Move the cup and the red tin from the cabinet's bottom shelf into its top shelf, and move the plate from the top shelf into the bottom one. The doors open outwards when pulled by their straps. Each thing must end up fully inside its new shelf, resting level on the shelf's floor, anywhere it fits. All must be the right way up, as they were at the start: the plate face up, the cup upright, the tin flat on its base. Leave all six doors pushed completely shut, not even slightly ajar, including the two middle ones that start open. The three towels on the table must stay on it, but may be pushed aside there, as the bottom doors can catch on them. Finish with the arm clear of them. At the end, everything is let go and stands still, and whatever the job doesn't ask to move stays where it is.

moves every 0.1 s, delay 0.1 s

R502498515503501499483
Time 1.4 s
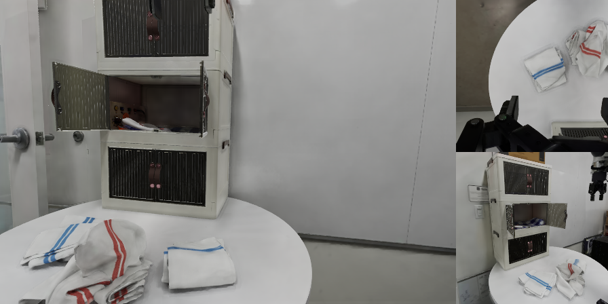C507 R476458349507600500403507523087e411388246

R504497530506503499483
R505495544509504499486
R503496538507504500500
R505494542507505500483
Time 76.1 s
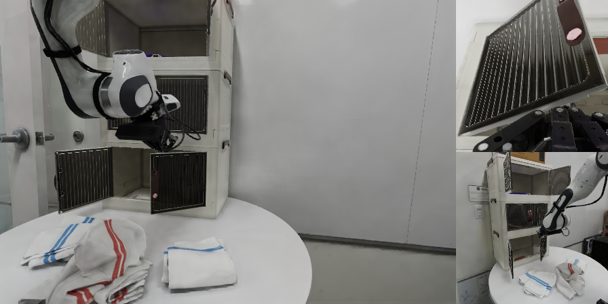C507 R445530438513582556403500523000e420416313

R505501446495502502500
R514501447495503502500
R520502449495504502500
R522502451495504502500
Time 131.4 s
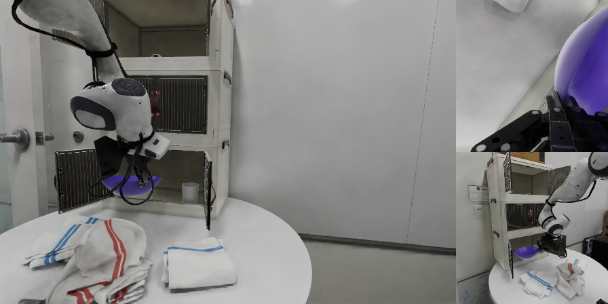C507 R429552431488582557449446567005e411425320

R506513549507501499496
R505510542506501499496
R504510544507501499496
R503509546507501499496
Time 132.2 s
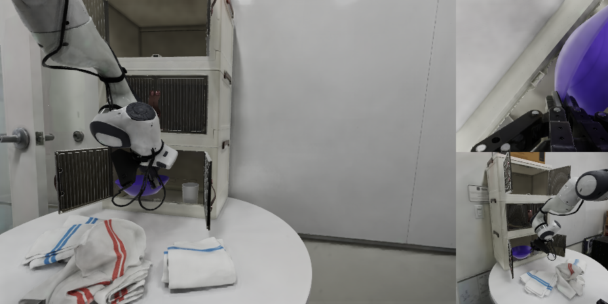C507 R430560454489576565446441560005e411445330

R494507553508503499496
R495505545507503499496
R495512543505503500496
R496516539503503500496
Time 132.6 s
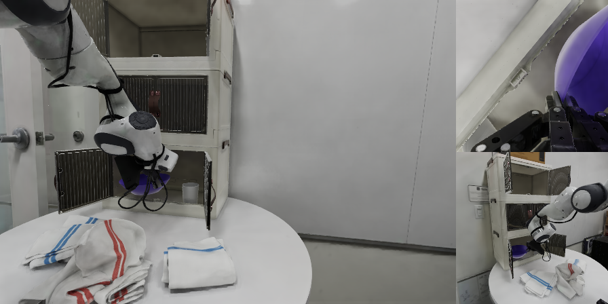C507 R428562465490573568445439557005e410457333

R496517538502503501496
R495513530502502502496
R495512525502501502496
R497511521502501503496
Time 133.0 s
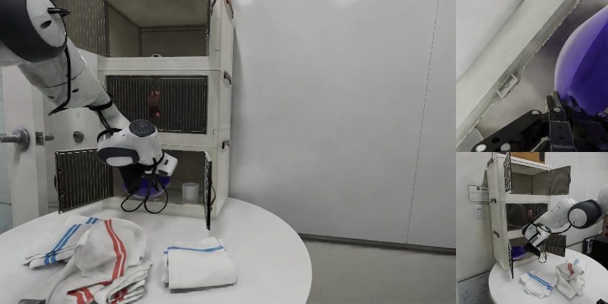C507 R427568472493573568445440558005e407470334

R499509519502501503496
R500508516502501504496
R500506514502501503496
R500505512502501503496
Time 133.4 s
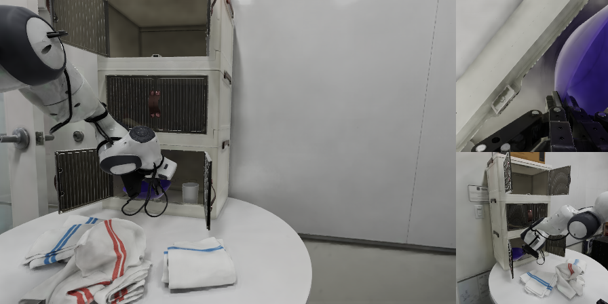C507 R427572475493573568445440559005e406479333

R500504510502501503496
R500504508501501504496
R501506506501501503496
R502504504501501503496
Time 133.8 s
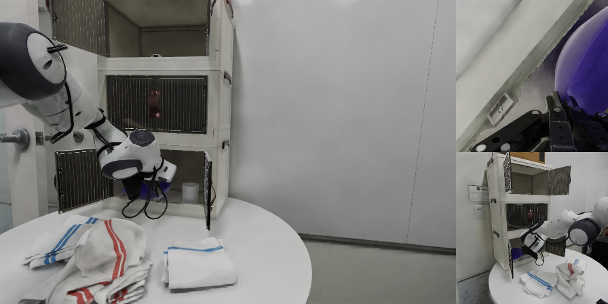C507 R426574476493573568446440558005e407484333

R503504503
R503503502
R504502502
R504502501
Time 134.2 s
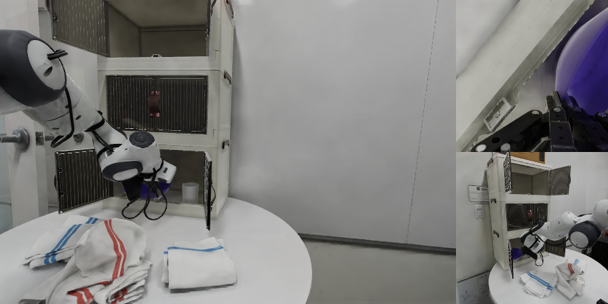C507 R426574477492572569446439558005e407486332

R504502501
R505501500
R505501500
R504500500
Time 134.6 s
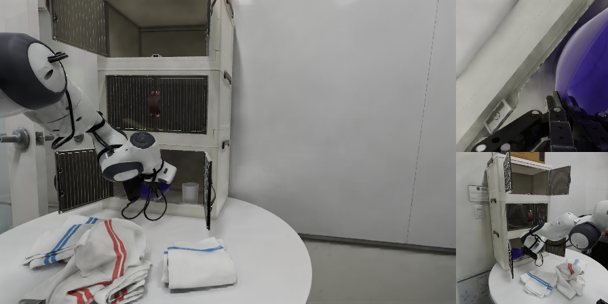C507 R426575477492572569447438558005e408487332

R503500500
hold
hold
hold
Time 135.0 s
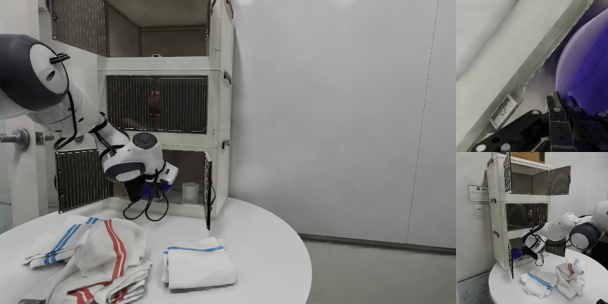C507 R427575477491572569448438558005e408487332

hold
hold
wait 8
R499498501500499500516
R499497502500499500516
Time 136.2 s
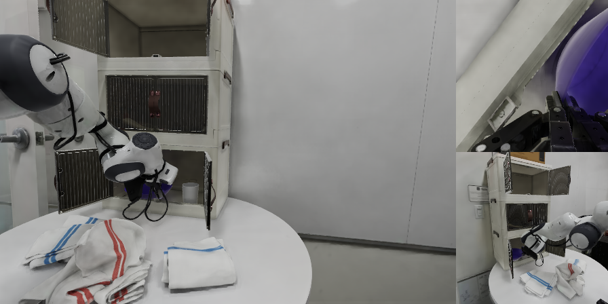C507 R427575477491572569448438558006e408487332

R500485492500500500517
R501475482500500500507
R503466467498498498505
R502460455494496495500
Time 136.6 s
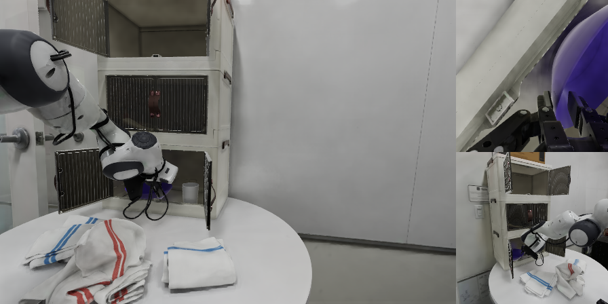C507 R428571476492570571447437556024e408480333

R500464444489492491507
R499471436486489487500
R500480430484488484508
R502485427483488482505
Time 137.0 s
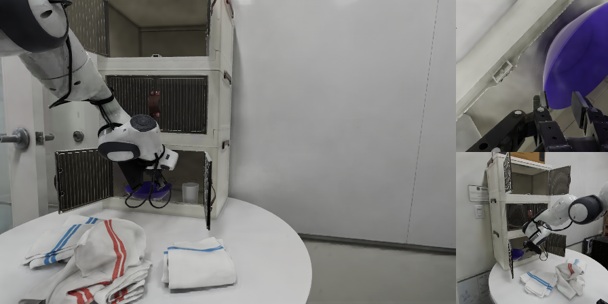C507 R428562468492575565435446554032e406460333

R510488430482490479513
R516489435483493478509
R523489443484497477519
R528490450486500477512
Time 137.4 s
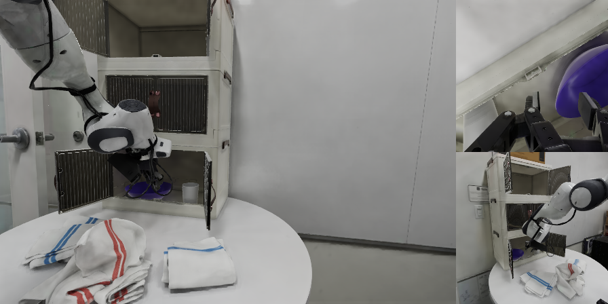C507 R429559455503584554419470551048e399448330

R534492459490502477523
R540493467493504476513
R544497481501505479522
R545501493507505481512
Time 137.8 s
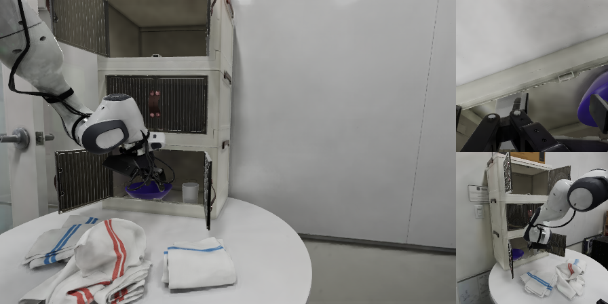C507 R436559447521586547414493551071e390447329

R542505501510505484510
R533503501508504489500
R528501506508503493508
R524498510509503495508
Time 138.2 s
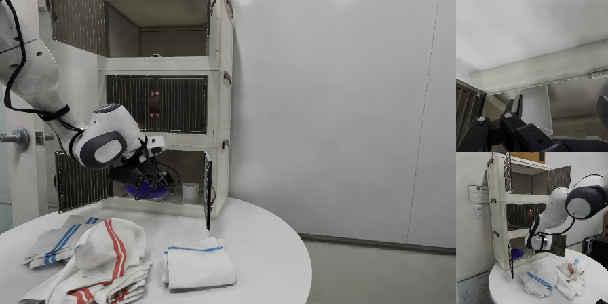C507 R443562446533579552415501552080e388452330

R524496512509502496507
R523496512508502496500
R522496511507502496500
R520496510507501495500
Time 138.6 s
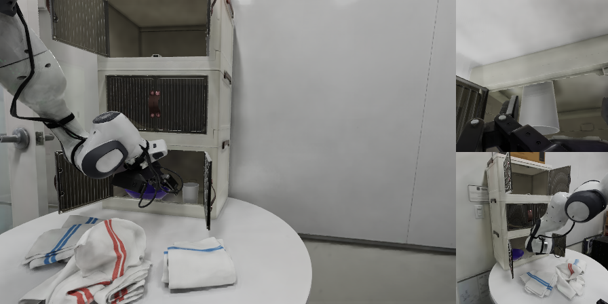C507 R447563448535574557415500553087e392455331

R518497509507501495500
R518498509507501495500
R517497507505501496500
R515495505504501497500
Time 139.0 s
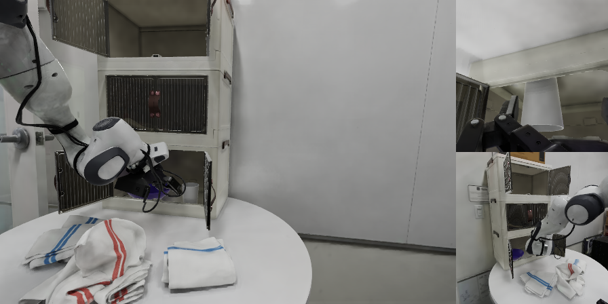C507 R449564450538571560415500553087e394458332

R513493504503501498500
R511492503502501498500
R511492503
R510493502
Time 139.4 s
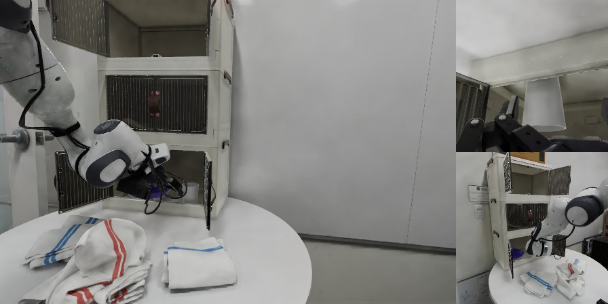C507 R450564451538570561415499553087e395460332

R510494501
R509496500
R505498499
R502499499
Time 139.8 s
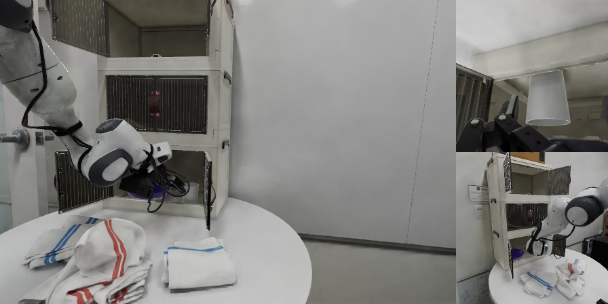C507 R452563451539569561416500554087e395460332

hold
hold
hold
hold
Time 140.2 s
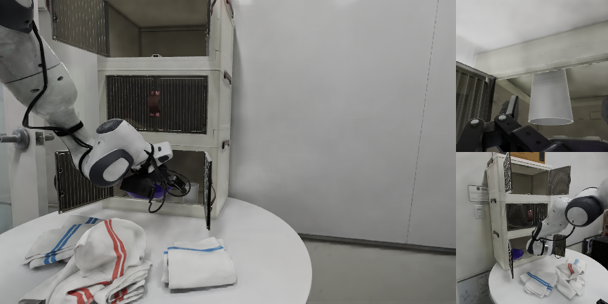C507 R453563451540569561416500554087e396460332

hold
R505505510502500499500
R512510520503500498500
R518514527504500497500
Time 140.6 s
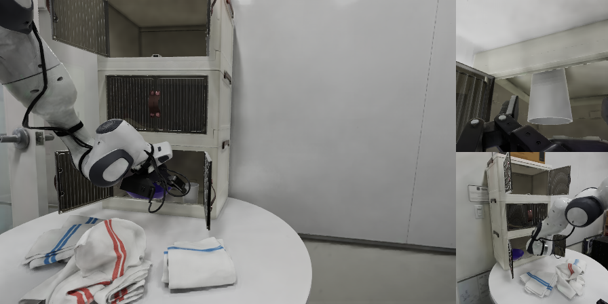C507 R453562453540567562416501554087e396463333

R519517530505500498500
R514517527504500499500
R511515525503500500500
R509512523
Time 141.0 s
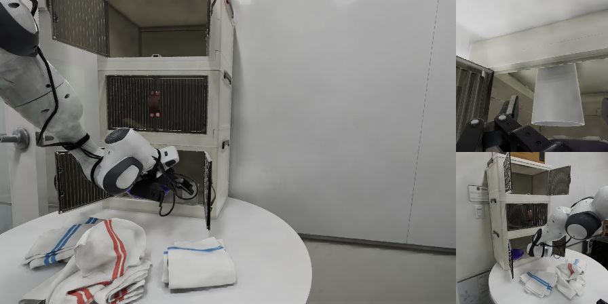C507 R459566459543564564416502554087e397473333

R508508521
R506506517
R505505514
R506505512
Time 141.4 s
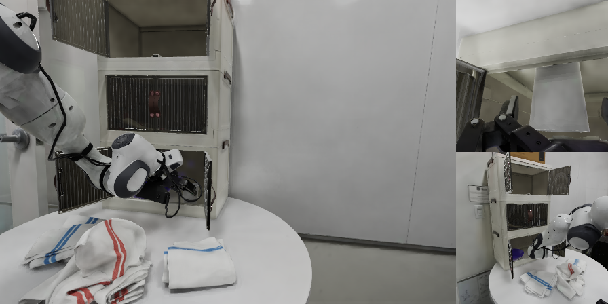C507 R461568463543562565415502553087e398481333

R507505512501501503500
R508505511500501503500
R509505510500501503500
R509504507500502503500
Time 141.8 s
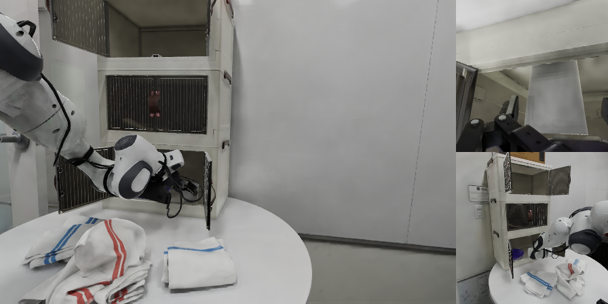C507 R461568466542562566415502553087e399485332

R509502505500502502500
R509502504500502502500
R508502503499502503500
R508501502499502503500e509498501
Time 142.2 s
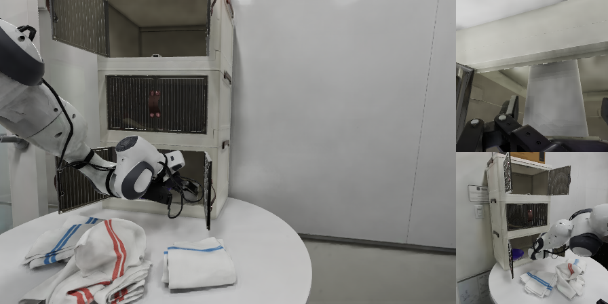C507 R461569467542562566415501553087e401487332

R507500502
R507499501499501501460
R504500500499500501460
R500500500500500501460
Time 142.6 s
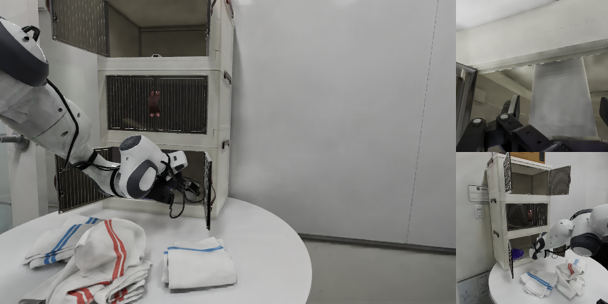C507 R464569467542563565416500554074e402487332

R497500500500500501460
R496500499500500501460
R496500499500500500460
R497500499500500500460
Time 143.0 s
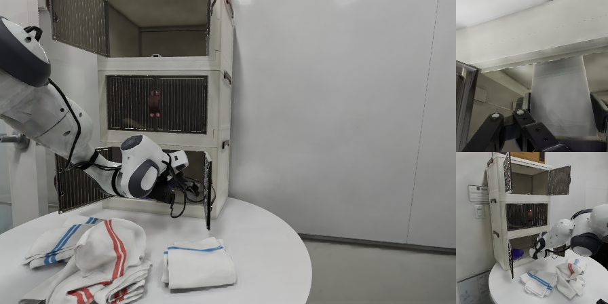C507 R464569468542563565416500554063e403487332

R498500498500500500460
R499500498
R500500498
R501500497
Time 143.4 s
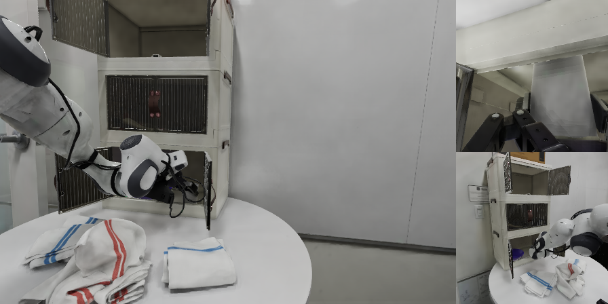C507 R463569468541563566416499554063e403487332

R502500497
R502500497
R502500497
R502500498
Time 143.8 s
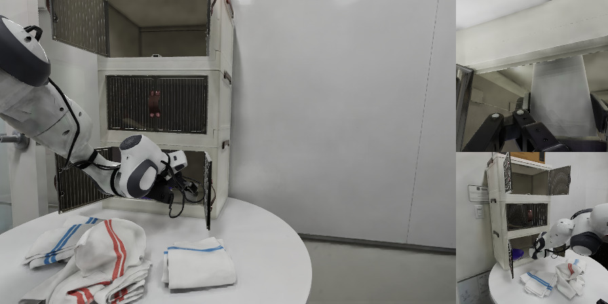C507 R463569468541563566416499554063e403486332

R502500498
hold
hold
hold
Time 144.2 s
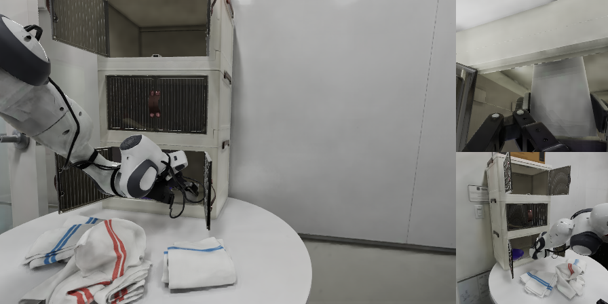C507 R463569467542563565416500554063e403486332

hold
hold
hold
R499484500501500500490
R498467500503500500490
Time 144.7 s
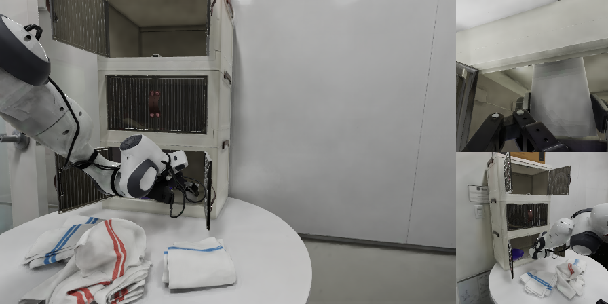C507 R463569467542563565416500554063e402484332

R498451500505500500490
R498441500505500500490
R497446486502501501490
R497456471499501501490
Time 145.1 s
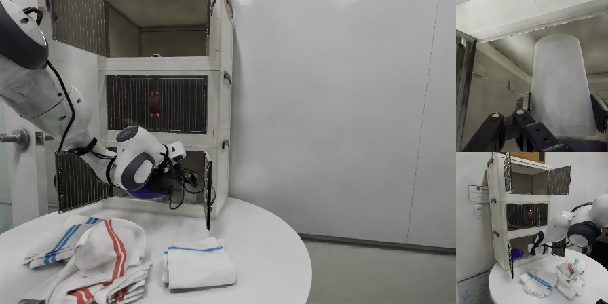C507 R461556468542559569415499553061e400474333

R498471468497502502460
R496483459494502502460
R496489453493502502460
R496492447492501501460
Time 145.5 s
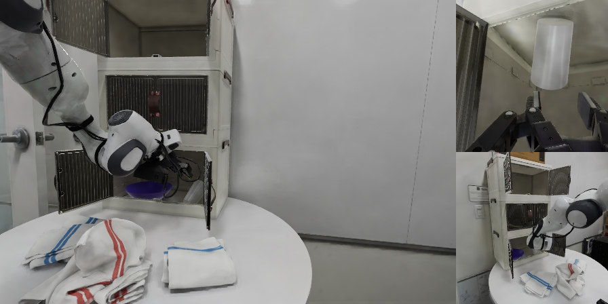C507 R458550459541562567415499553038e399459333

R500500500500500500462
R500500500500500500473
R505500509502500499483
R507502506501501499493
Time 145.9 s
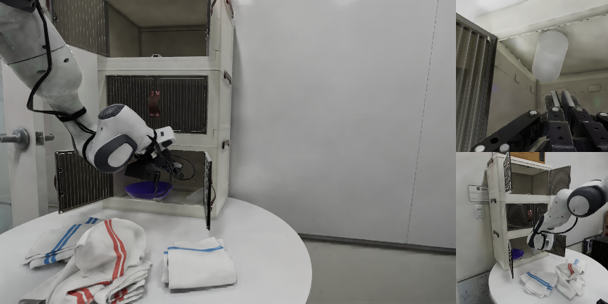C507 R455549455540564566415500552000e398452331

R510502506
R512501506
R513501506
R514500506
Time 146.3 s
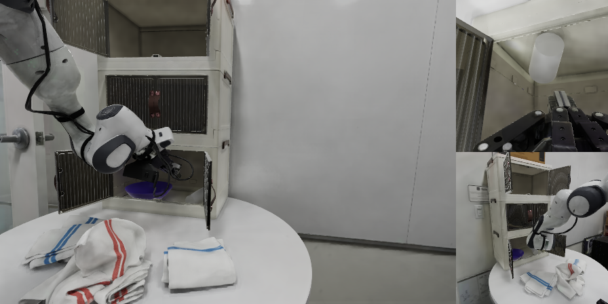C507 R454549455540564566414501552001e398453332

R512501506
R508501506
R503501505
R500501503
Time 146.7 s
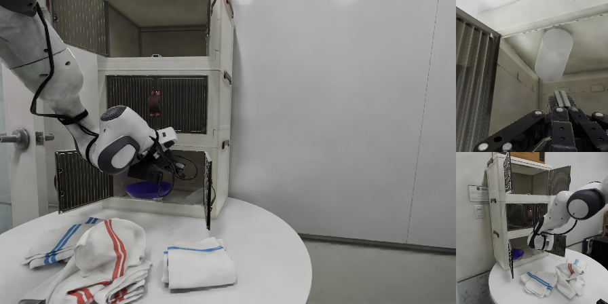C507 R457550456542563566415501553001e398454332

hold
hold
hold
R501499498
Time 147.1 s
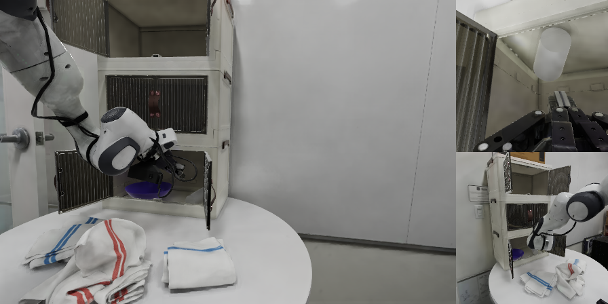C507 R457550456542562566415500553001e398456332

R501499498
R500499498
hold
R500500499e503497500
R501501502e504499500
R501503506500499501500e505503501
R501506510e507507502
R500511514501497501500e509513503
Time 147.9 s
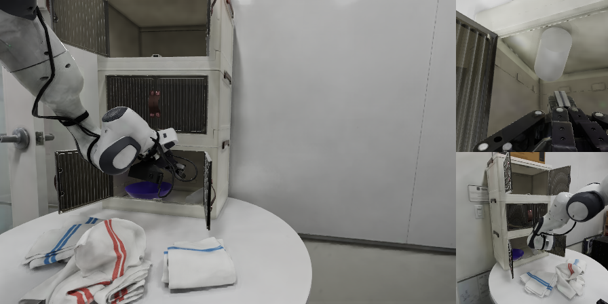C507 R457550457541563566415499553001e398456332

R502516515e511518504
R502522515e512522504
R502526514499498501500e512524504
R502529511e512524504
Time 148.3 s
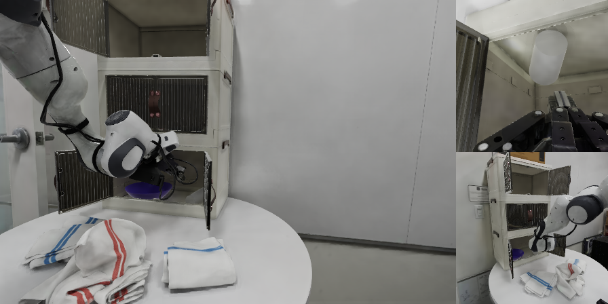C507 R457554460539564566415499552001e400459333

R502530508498498500500e512523503
R503528505e512521503
R503524504498499500500e511518502
R502518504e510514501
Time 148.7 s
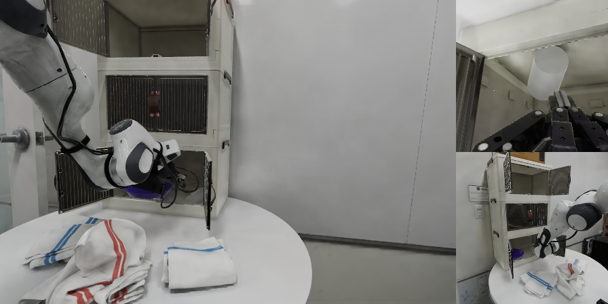C507 R457562460539565565414500552001e401464334

R501511505e508509501
R501506505
R501504504
R500504504
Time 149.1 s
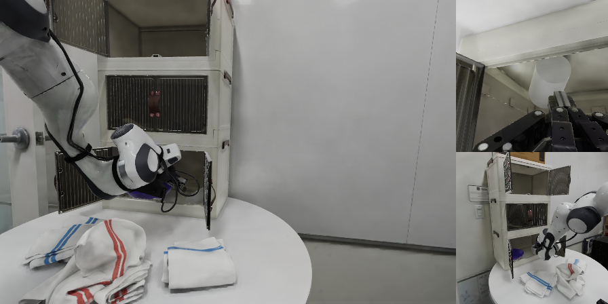C507 R458564460539566564415500552001e402466334

R500504504
R500504503
R501504503
R501503502
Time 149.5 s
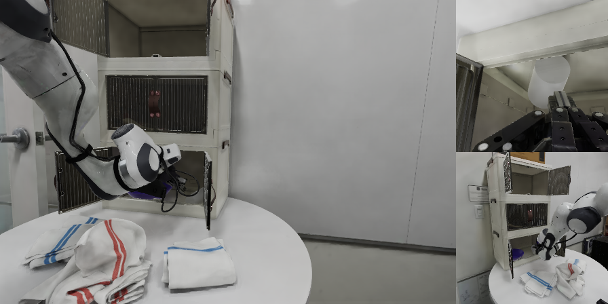C507 R457564461539566565414500551001e403466334

R500502502
R498501501
R498500501
R498500500
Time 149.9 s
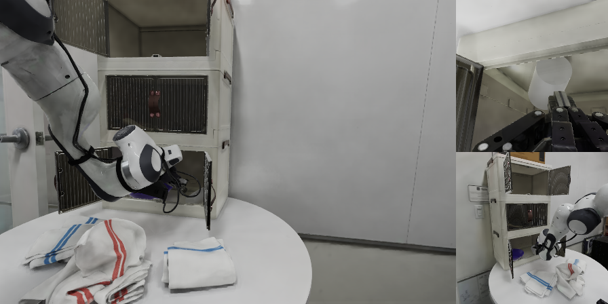C507 R458565461539566565414500551001e403467334

hold
hold
hold
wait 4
R501502501500500500540
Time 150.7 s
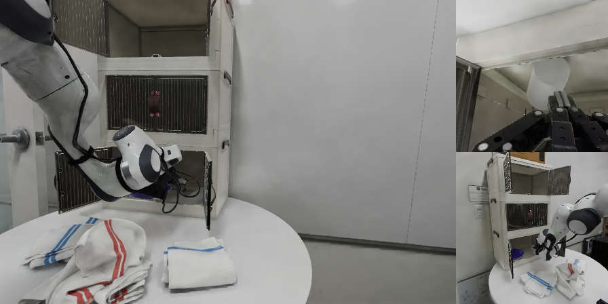C507 R457565461538566565414500551001e403468334

R502505503500500500540
R503507505501500499540
R504509508501500499540
R505512511502500499540
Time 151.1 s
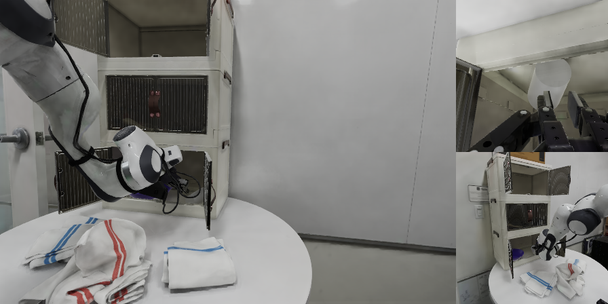C507 R458566462538566565414500551032e404469334

R506513513502500499540
R508518516502500499540
R509521519501500499531
R507517517501499499522
